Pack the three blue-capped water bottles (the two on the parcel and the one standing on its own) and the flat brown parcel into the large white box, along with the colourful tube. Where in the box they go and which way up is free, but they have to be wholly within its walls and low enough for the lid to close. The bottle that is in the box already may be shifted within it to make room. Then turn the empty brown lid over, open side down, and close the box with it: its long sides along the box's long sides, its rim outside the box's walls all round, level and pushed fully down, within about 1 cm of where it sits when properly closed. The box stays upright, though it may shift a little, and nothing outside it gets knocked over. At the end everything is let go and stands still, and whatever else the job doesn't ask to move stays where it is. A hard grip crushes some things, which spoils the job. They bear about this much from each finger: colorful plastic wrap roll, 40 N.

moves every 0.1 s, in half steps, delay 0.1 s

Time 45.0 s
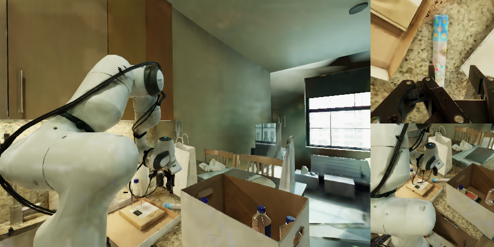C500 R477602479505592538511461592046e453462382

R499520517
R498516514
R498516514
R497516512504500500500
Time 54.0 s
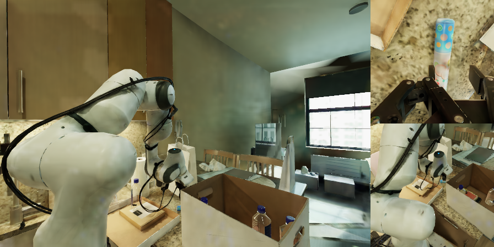C500 R496614476513591539509460591046e462473388

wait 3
R501518507
R501536512
R504560520
R507576528
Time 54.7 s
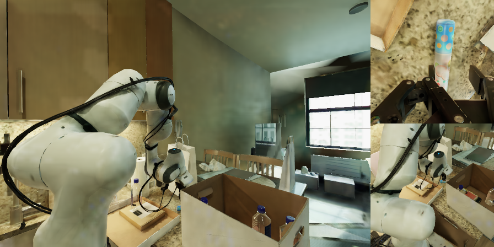C500 R495615476513591539509460591046e463474389

R511580534
R513576539
R515566540
R515556540
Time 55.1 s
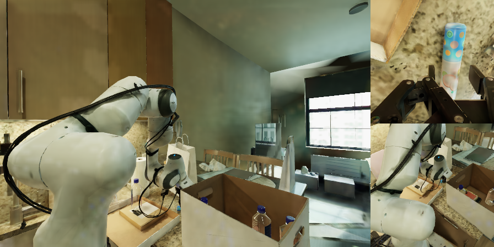C500 R496624477513592538510461591046e464480392

R514548537
R511538534
R510536531
R509534528
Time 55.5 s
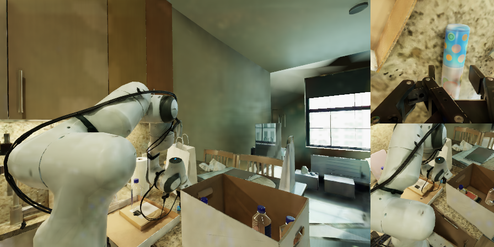C500 R497628480513591538510460591046e464485394

R510536527
R510536527
R509534524
R508528521
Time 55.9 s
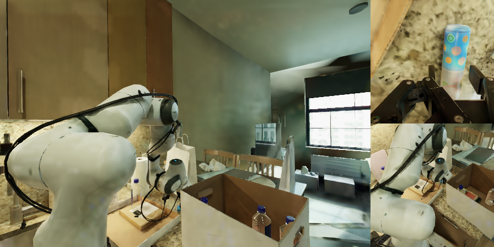C500 R497630481513591539510460591046e465487395

R507524519
R507520519503500499460
R506518516503500499460
R506518516501500498460
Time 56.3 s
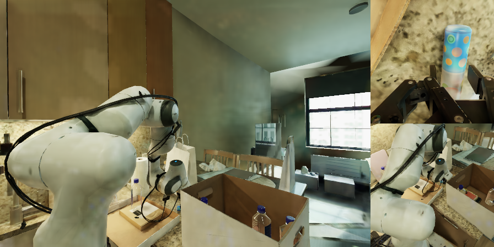C500 R497631482513591539510460591033e465489395

R505518513500500500467
R503516508500500500476
R501512503500500500478
R499512497498500499478
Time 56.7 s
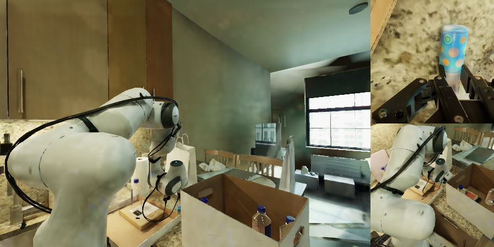C500 R498632484513591540510458590022e465490396

R498512495497500501478
R499512493
R497512492
R498512490
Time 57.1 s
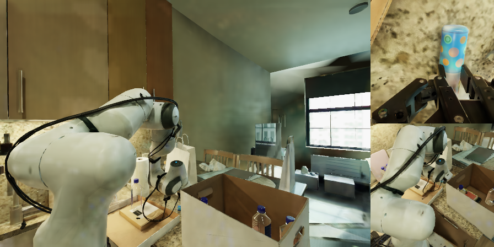C500 R498632485513590541510458590022e465490396

R498512490
R498512490
R498512490
R497512488
R497512488
R497512488
R497512488
R497512488
R497512488
R497512488
R497512488
R497512488
R499512488
R499512488
R494488484
R490464480
R481420474
R472376465
R466334460
R467352461
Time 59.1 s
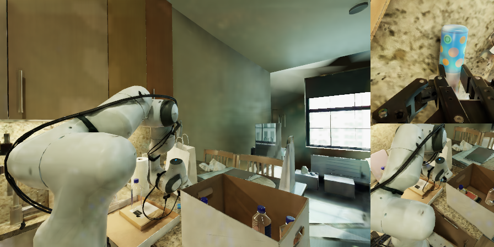C500 R497626485514590541509458590022e464486395

R462342454497504503490
R461340447496506505490
R467374447496506505490
R463360447496506505490
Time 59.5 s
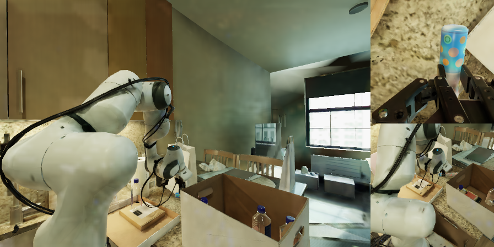C500 R494606483514590541507458591022e457470387

R462348445497508505490
R458330443497508505490
R459362450499506506490
R456358447499506506490
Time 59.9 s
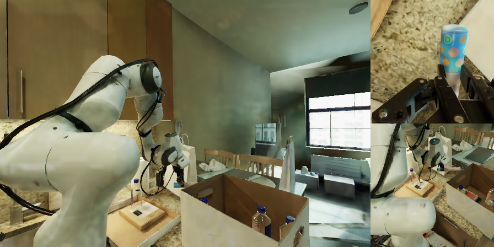C500 R492588481515590540507459591022e449458378

R456354442499506506490
R457340440498506508490
R458372448500506509490
R455368444499506511490
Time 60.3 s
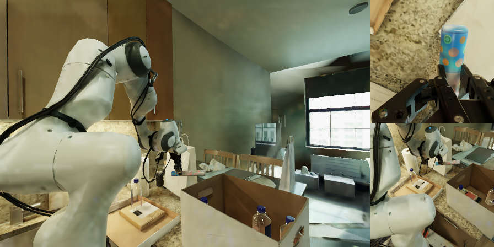C500 R489572479517590540506459591022e444449368

R473372424496510514490
R487364408493514515490
R508390396492518518490
R521420388491520520490
